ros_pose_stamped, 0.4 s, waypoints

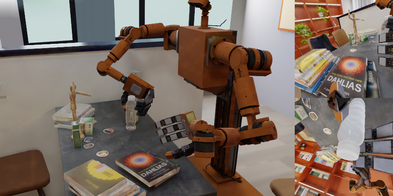R 431 -8 155, 73 53 -42, 47 -85 -25, 38, tips -130 -50 135, -157 -111 124, -116 -126 125, -89 -148 113. L 406 425 149, 93 1 -37, 12 -95 29, 121, tips -132 38 143, -217 178 106, -191 208 105, -161 232 94. Camera 847 1412 761, -32 -88 -34, -94 34 0
right_pose: {position: {x: 0.4308, y: -0.0083, z: 0.1550}, orientation: {x: -0.831, y: -0.145, z: -0.482, w: 0.237}}
right_gripper: {position: 0.0383}
right_thumb: {thumb_x: -0.1300, thumb_y: -0.0504, thumb_z: 0.1346}
right_index: {index_x: -0.1565, index_y: -0.1115, index_z: 0.1241}
right_middle: {middle_x: -0.1157, middle_y: -0.1259, middle_z: 0.1252}
right_ring: {ring_x: -0.0890, ring_y: -0.1476, ring_z: 0.1135}
left_pose: {position: {x: 0.4060, y: 0.4251, z: 0.1485}, orientation: {x: 0.816, y: 0.135, z: 0.556, w: 0.087}}
left_gripper: {position: 0.1210}
left_thumb: {thumb_x: -0.1316, thumb_y: 0.0378, thumb_z: 0.1431}
left_index: {index_x: -0.2168, index_y: 0.1782, index_z: 0.1064}
left_middle: {middle_x: -0.1908, middle_y: 0.2082, middle_z: 0.1052}
left_ring: {ring_x: -0.1609, ring_y: 0.2323, ring_z: 0.0941}

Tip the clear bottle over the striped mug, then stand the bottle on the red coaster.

right_pose: {position: {x: 0.3248, y: -0.0427, z: 0.1645}, orientation: {x: -0.893, y: 0.033, z: -0.265, w: 0.364}}
right_gripper: {position: 0.0368}
right_thumb: {thumb_x: -0.1293, thumb_y: -0.0496, thumb_z: 0.1354}
right_index: {index_x: -0.1567, index_y: -0.1117, index_z: 0.1245}
right_ring: {ring_x: -0.0893, ring_y: -0.1479, ring_z: 0.1135}
left_pose: {position: {x: 0.4060, y: 0.4251, z: 0.1485}, orientation: {x: 0.816, y: 0.134, z: 0.555, w: 0.087}}
left_thumb: {thumb_x: -0.1315, thumb_y: 0.0375, thumb_z: 0.1433}
left_index: {index_x: -0.2160, index_y: 0.1775, index_z: 0.1072}
left_middle: {middle_x: -0.1906, middle_y: 0.2081, middle_z: 0.1054}
left_ring: {ring_x: -0.1605, ring_y: 0.2320, ring_z: 0.0945}
